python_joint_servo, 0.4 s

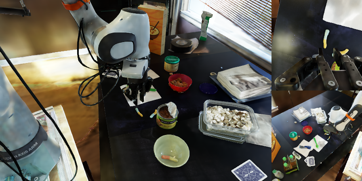R joints 10 3 -9 -157 -1 159 91, 403 7 90, 1 1 -100, 100 4 1, 28. Camera 148 -411 553, 39 66 -64, 85 -53 -3
arm.servo_j([0.169, 0.046, -0.157, -2.733, -0.020, 2.775, 1.581])
arm.gripper.move(0.028)

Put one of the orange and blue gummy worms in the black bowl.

arm.servo_j([0.184, 0.138, -0.148, -2.720, 0.000, 2.842, 1.666])
